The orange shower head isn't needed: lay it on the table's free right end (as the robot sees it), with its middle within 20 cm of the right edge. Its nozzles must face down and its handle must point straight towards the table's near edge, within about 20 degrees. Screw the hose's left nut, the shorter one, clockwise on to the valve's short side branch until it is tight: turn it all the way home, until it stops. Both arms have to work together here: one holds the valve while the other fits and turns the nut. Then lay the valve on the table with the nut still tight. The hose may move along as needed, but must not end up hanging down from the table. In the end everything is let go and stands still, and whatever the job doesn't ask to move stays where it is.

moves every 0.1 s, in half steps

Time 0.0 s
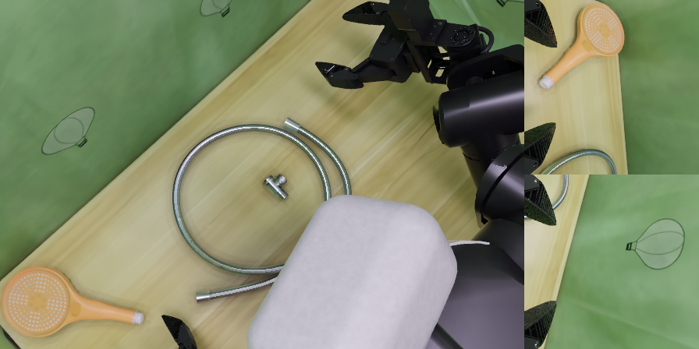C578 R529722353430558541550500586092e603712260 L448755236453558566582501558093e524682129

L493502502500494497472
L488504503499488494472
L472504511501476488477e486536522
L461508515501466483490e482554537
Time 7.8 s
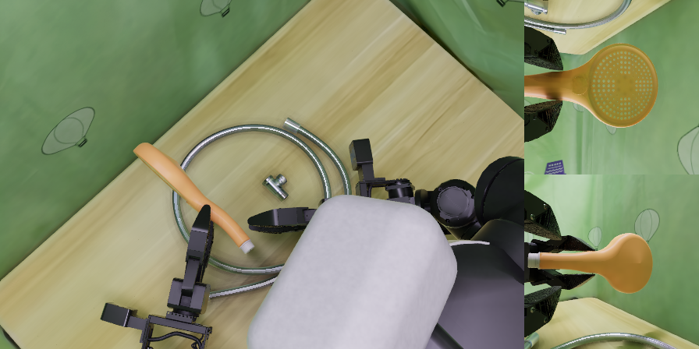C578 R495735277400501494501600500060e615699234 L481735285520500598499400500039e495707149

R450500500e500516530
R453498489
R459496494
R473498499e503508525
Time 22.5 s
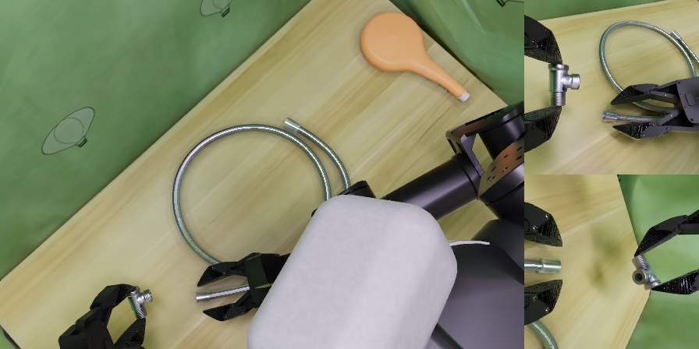C578 R473772247416550477476506597043e600706297 L449753246530582549528542414054e433650144

R495530504
R499528502
R501520498
R502514497
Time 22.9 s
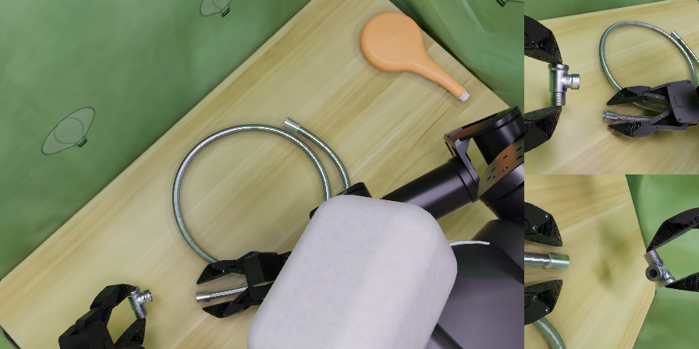C578 R473777248416550477477505597043e598707296 L449753246530582549528542414054e433650144

R501506496
R501504496
R501500496
R501500496
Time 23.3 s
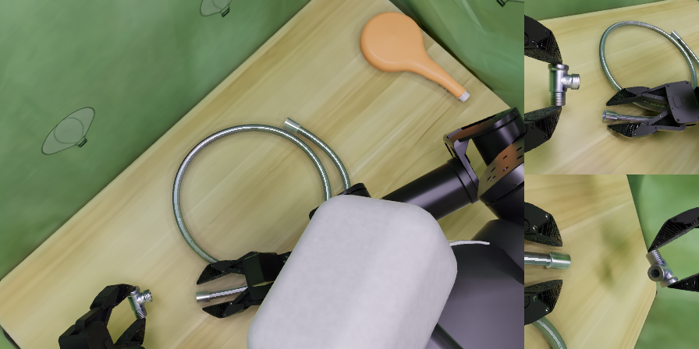C578 R472777248416550477477505597043e598707296 L449753246530582549528542414054e433650144

R501500496
R501500496
R502500497
hold
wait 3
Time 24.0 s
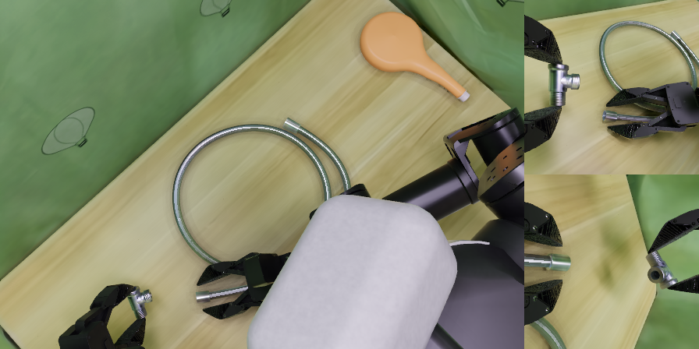C578 R473777247416550477476506597043e598707296 L449753246530582549528542414054e433650144

R500500500500498500460
R500500500500498500460
R500500503502500501466
R499500504502500501477
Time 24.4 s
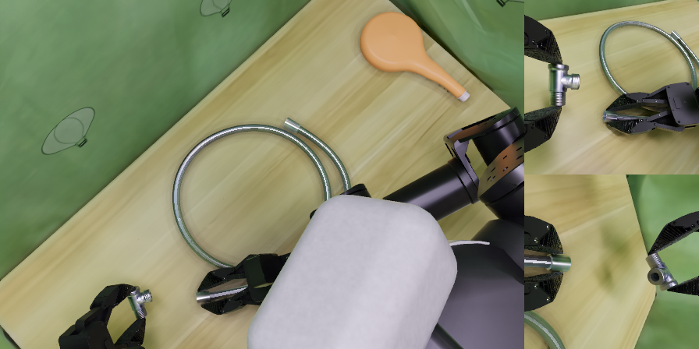C578 R473777247416549476476505597023e598707296 L449753246530582549528542414054e433650144

R499500502500500500477
R499500502500500500477
R499494502
R500488500503500500490
R500474503506498502490 L506500502
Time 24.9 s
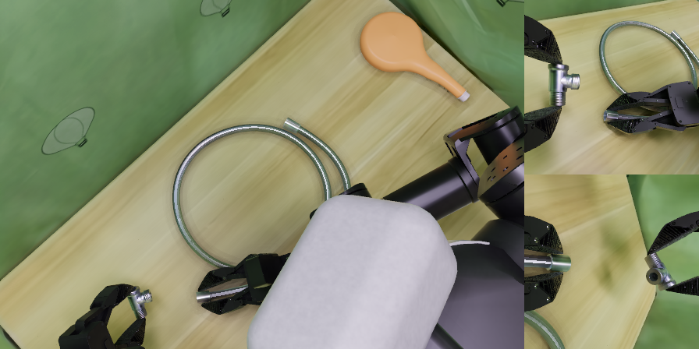C578 R473776247417550477475504597023e599706297 L449753247530582549528542414054e433650144

R499462504508496503490 L512500504
R502450511513494502490 L528502506
R501438516518492506490 L541504509
R501432521521490509490 L556506512
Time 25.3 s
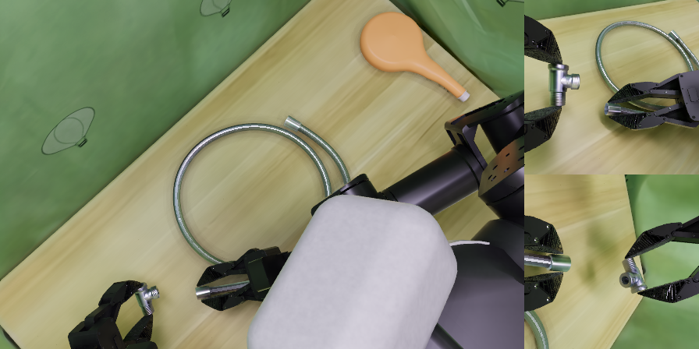C578 R474766250417551478471493595023e601703302 L453753248529582550528542414054e433651144

R506436525524490505490 L562506514500502500490
R506442525521492506490e514480521 L559506512
R501448521517492508490e515484514 L554504508
R502468514512496504490 L538504506
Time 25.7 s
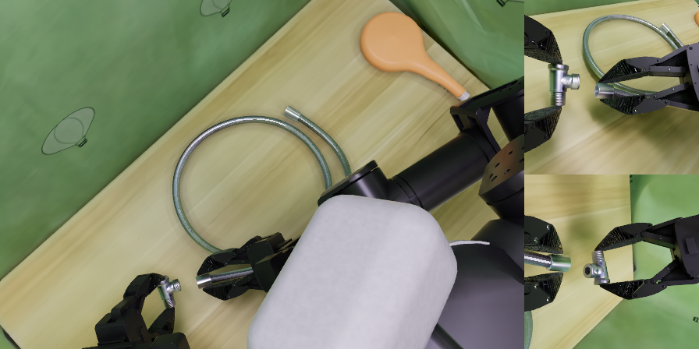C578 R475756254416551480466479591023e603699306 L462754251529582550528543414054e432653147

R501478508508498503490 L529502505
R499486504 L517502501
R500494503 L511502498
L507502498
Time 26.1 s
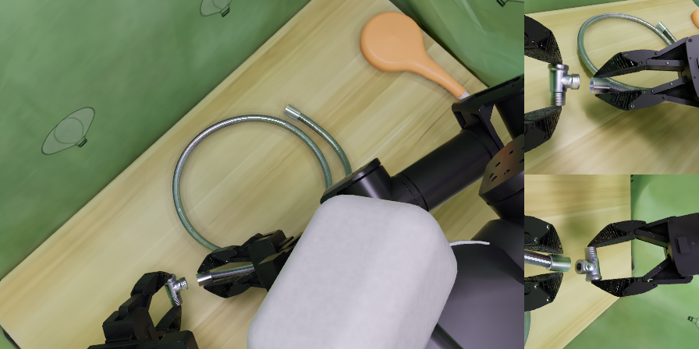C578 R476754255416550481465477591023e604698307 L464754252529582550527543414054e431653148

L507502498
L507502498
L507502498
L506502499
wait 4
R496500499
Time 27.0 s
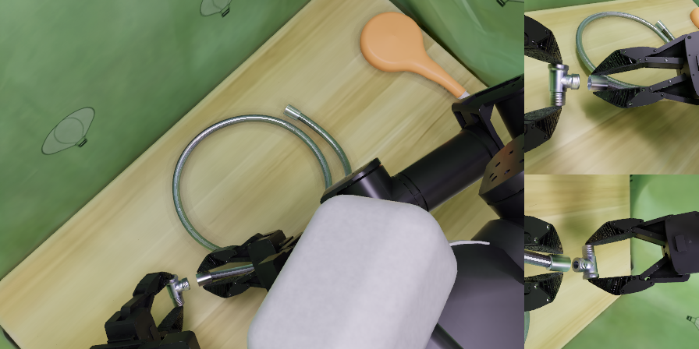C578 R476754255416550481465476591023e603698307 L465754251530582549527542414054e431654148

R494500498
R488498496
R484496495
R484496495
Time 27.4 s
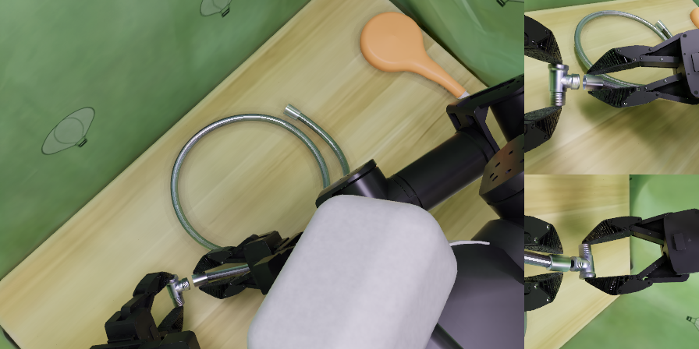C578 R473754255416550481465476591023e602699307 L465754251530582549527542414054e431654148

R485496496
R488500496
R489498494
R491498496
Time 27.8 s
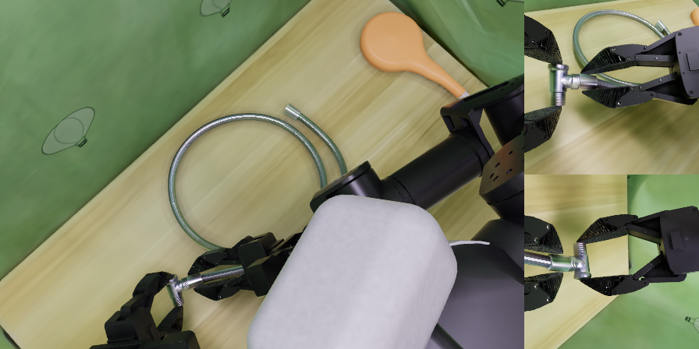C578 R471754254416550481465476591023e600700306 L465754251529582550527542414054e431654148

R490498497
R492498497
R494498498
R496498499
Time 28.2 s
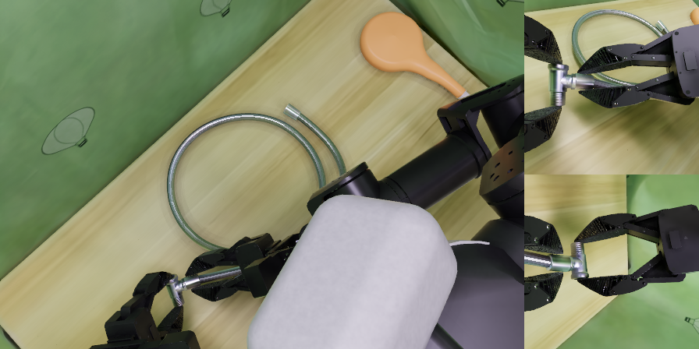C578 R470754254416550481465476591023e599701306 L465754251529582550527542414054e431654148

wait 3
R498498499494498498490 L500500500502502501490
R498498499490498497490 L500500500506502502490
R498498499479498494490 L499500502514502505490
R500498497470498490490 L500500500518502506490
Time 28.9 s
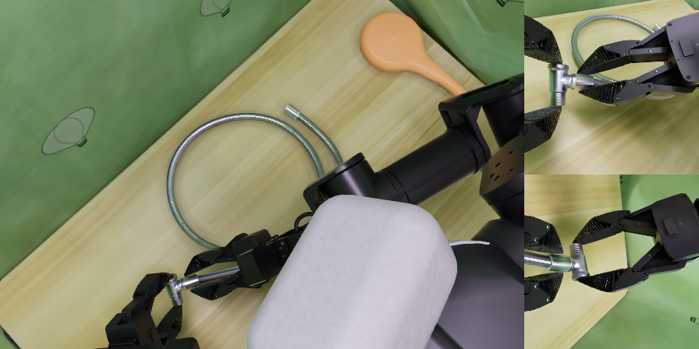C578 R470754254418551474463488592023e599700307 L465754252528579554525549416054e432653147

R498498499466498489490 L502500501521502506490
R498498496463496489490 L502500501521502506490
R499500494461496488490 L501500498521502506490
R498498496462498487490 L501500498522502507490
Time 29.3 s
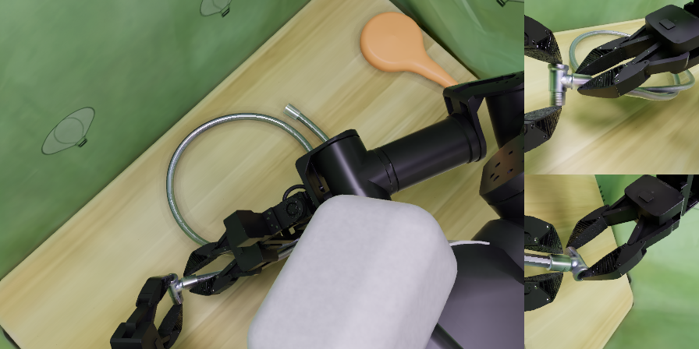C578 R470753253424549458461517591023e598700308 L465754252525571566521563425054e434653144

R498498496464498488490 L500500500522502507490
R500500497464496488490e494510488 L498502499520502507490
R500500497463496489490e492512487 L497502500520502507490
R500500497461498488490 L499502502522502507490
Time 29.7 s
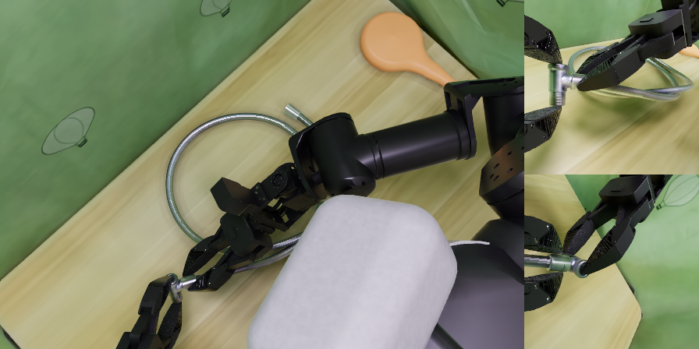C578 R470753253429542444462543581023e596701306 L465754253522561576516575436054e434654143

R501500496462498487490 L500502500522502507490
R501500496462496487490 L500502500520502507490
R501500496464496488490 L499502502521502509490
R501500496464496488490 L499502502521502509490
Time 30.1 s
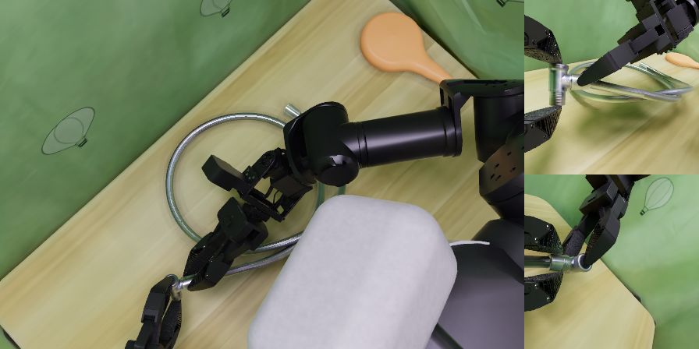C578 R470753253434532432465567566023e592703306 L465754253521549585511585449054e434656144

R501500496462496487490 L500502500521502509490
R501498496462496487490 L499500502522502507490
R501500496462496487490e472514484 L499502502522502507490
R501500496461498488490e469516481 L499502502521504509490
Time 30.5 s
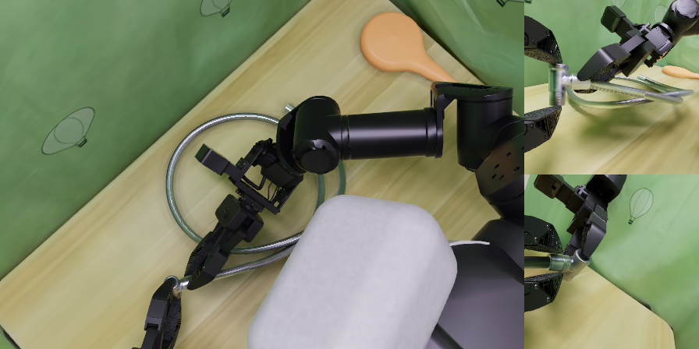C578 R470752253438518424471585544024e586705304 L464753253520535591506593463054e433660147

R501498496463498489490 L499500502521504509490
R502500494464496488490 L499500502520502507490
R502500494474496491490 L498502503514500505490
R502500494485498494490 L499502502509502504490
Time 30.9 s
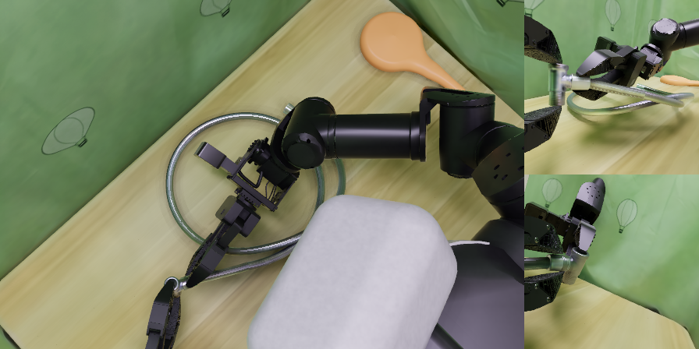C578 R470752253440507420476594525023e580706303 L464753253519525595502596474054e433664150

R502498494490498497490 L499500502505502504490
R502498494 Le505504494
R503498492
R502496491
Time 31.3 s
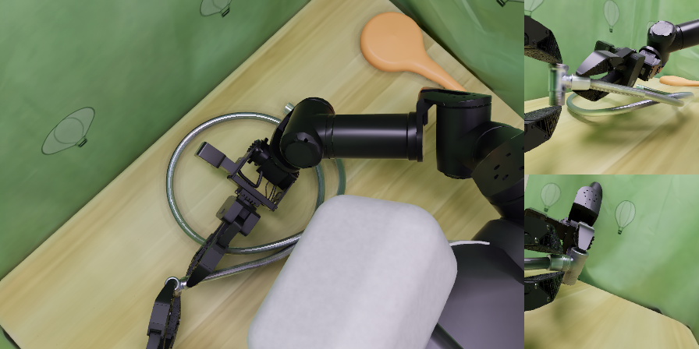C578 R470753253440505420477595523023e579706303 L465754254520525595501597475054e433665149

R500496493 L497496500
R502496494
R502496494
R502496494
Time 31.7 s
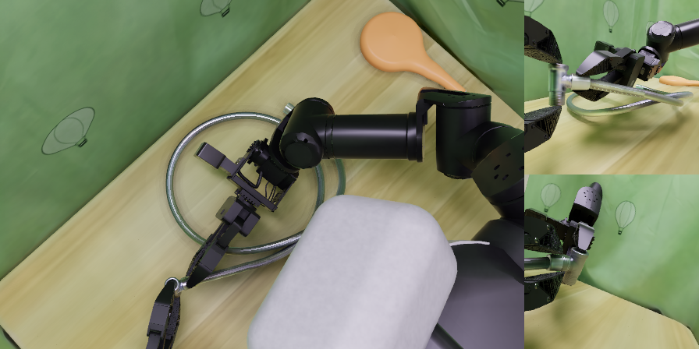C578 R470752253440505420477595523023e579706303 L465754253520524595501597475054e433665149

R501498496
R501498496
R502498497
R502498497
R502498497
R502498497
R501498496
R501498496
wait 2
R502498497 L499500502502500501529
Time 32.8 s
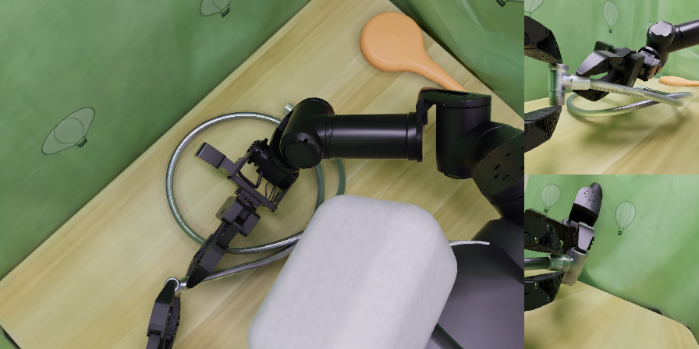C578 R470752252441504420477595522023e579706303 L465753253520524595501597475055e434665149

L499500502502500501529
L499502502500500500525
R498508509 L500504497498500499511
R497508510
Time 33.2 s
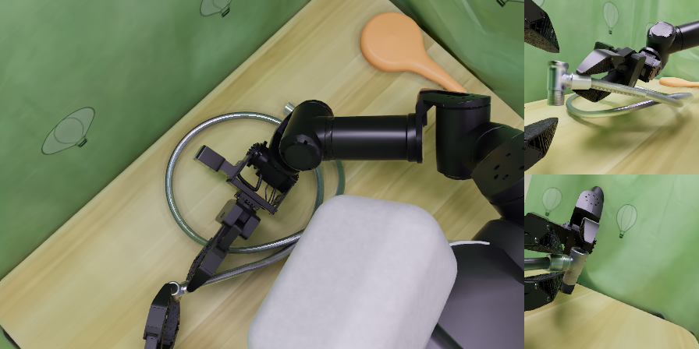C578 R470751251441503419476595521023e579706302 L464753254520524595501597476082e433665149

R498506509
R499504504
hold
L495500496
L489498492
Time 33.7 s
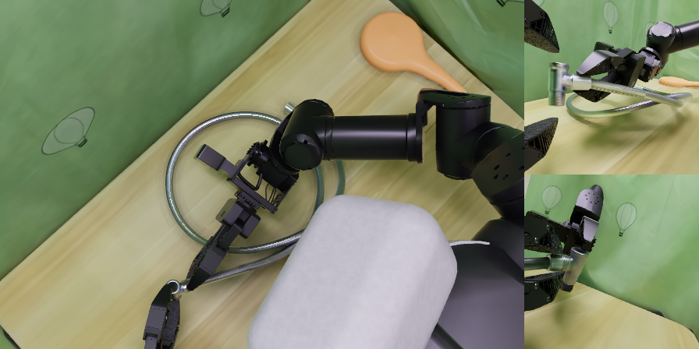C578 R470752251441504419477595521023e579706303 L464753253520524595501597475082e434664149

R500500503507502500490 L472492481
R500500503513502502490 L459490474
R501498498520500507490 L436480462
R501502496528500509490 L424468452
